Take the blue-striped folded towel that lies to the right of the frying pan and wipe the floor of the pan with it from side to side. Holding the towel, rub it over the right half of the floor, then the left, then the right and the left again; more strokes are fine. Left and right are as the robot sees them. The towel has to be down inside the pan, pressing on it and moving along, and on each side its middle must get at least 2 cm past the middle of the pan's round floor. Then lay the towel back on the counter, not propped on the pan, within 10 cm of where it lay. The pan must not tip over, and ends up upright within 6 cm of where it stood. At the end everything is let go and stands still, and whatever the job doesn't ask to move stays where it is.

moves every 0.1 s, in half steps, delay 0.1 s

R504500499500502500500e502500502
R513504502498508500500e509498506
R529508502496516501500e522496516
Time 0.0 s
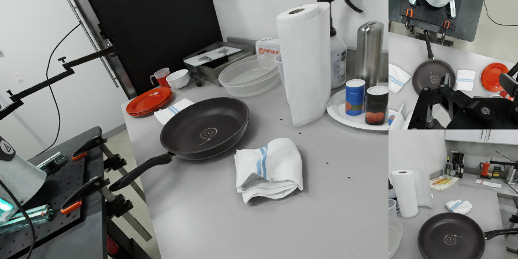C531 R432473406472596502442481579084e355401333

R552514504492528502500e538494527
R574520504491540504500e554492538
R596526503487550505500e575490548
R616534501483560505500e592492555
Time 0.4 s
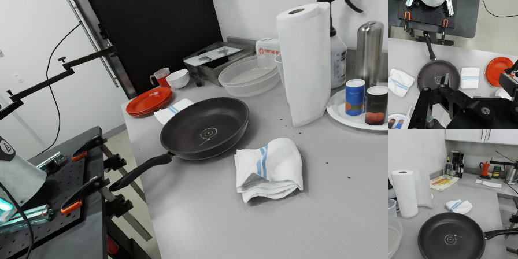C531 R439476405471596504457483589084e360400337

R632544498481566508500e609496558
R646554494477574509500e624504559
R656566485476580511500e636512559
R664580476474584511500e645522555
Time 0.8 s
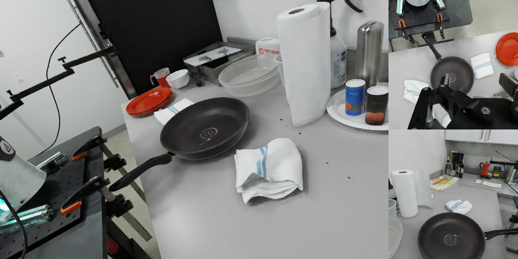C531 R457484404469595506492491599084e374400343

R670592464472588512500e654532549
R674606453470592512500e659544540
R672618441468596514500e663558531
R668630430469598516500e665570518
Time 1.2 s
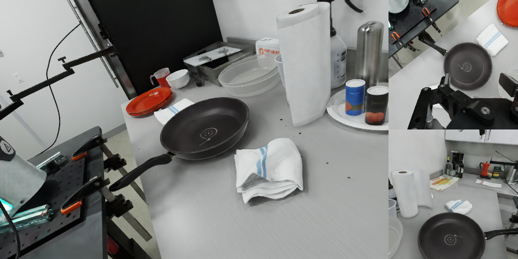C531 R477497397467594509532503595084e391403348

R662640421469598516500e662582506
R652650413469598516500e658594495
R641658407469598516500e650604485
R627662399469596518500e640612474
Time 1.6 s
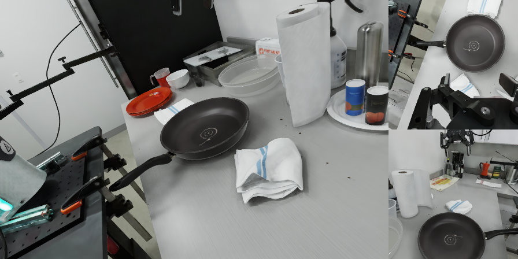C531 R501522381465593513577521560084e415415348

R612666396471594518500e628618466
R597666393471590518500e616624459
R583664394473586518500e601624455
R569658397475582517500e588624452
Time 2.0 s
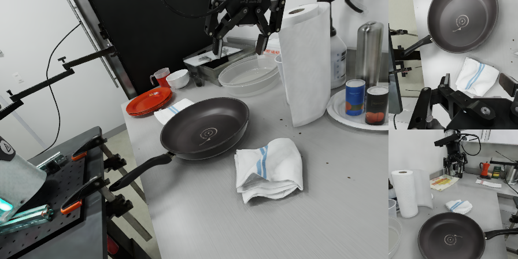C531 R514547364463591517593535514084e431431343

R556648403477576517500e574620453
R543636410479568516500e560614453
R533624420480560514500e549604458
R527608431482552512500e537592462
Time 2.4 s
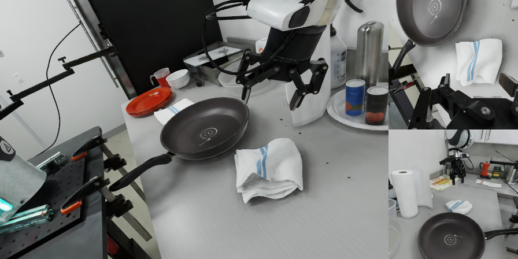C531 R518569348462590521587542477084e441445337

R522588445484544509500e528578468
R518566460487534509500e520562476
R516544476491524506500e513546483
R514522489495514503500e508530490
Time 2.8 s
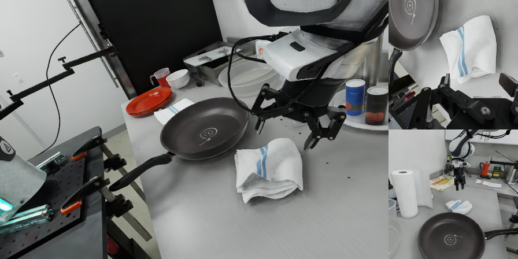C531 R519581340462590522579544458084e444454332

R514510497496508501500
R510502500
R508500500
R506502499
